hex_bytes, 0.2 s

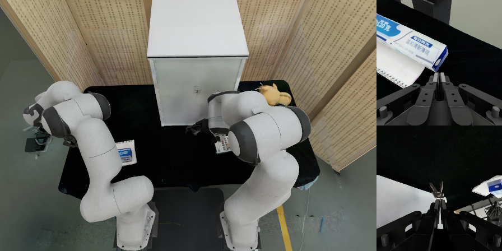R 19 1051 620, -73 63 27, -52 -24 -82, 2. L -569 1110 528, 46 70 -54, -77 0 -64, 4. Camera 1182, 1 86 52, 100 -1 0

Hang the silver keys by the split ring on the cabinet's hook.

78477D68E751716955FE9800800800800800800F51
